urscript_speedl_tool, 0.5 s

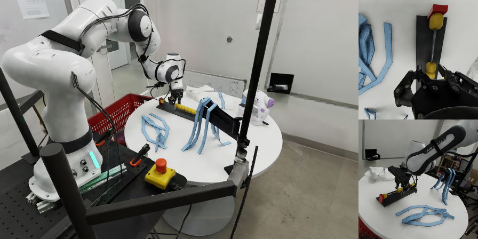R -14 642 1167, 5 99 10, 57 -11 82, 56. Camera 687, 0 54 84, 100 0 0

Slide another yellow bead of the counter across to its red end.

speedl(in_tool([0.002, 0.003, 0.002, 0.00, 0.00, 0.00]), a=5)
rq_move(209)
